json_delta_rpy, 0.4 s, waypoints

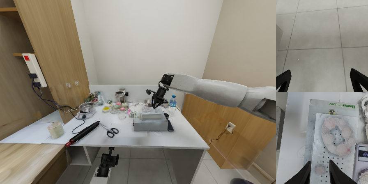R 654 -59 200, -5 39 -92, 99 12 0, 27. L 598 294 -266, 77 8 -63, -1 -99 -14, 89. Base. Camera 145 57 494, 94 0 -34, 0 -100 -1

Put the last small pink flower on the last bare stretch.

{"right": {"position": {"x": 0.1, "y": -20.6, "z": -8.9}, "rotation": {"roll": -4.4, "pitch": -0.6, "yaw": 1.2}, "grip": 0.32}, "left": {"position": {"x": 0.1, "y": 0.0, "z": 0.2}}}
